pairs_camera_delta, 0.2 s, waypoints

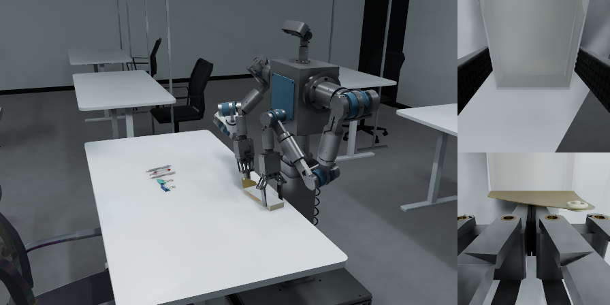R 89 152 2022, 12 98 15, -85 18 -49, 0. L 185 211 1875, 9 97 21, 86 -18 49, 73. Camera 861, 0 -94 -34

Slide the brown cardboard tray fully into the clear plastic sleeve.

R: position x=-6 y=-8 z=+3 rotation rx=+0.4 ry=-0.1 rz=+0.0 | L: position x=+0 y=+0 z=+1 rotation rx=+0.3 ry=+0.0 rz=+0.1 grip=-9
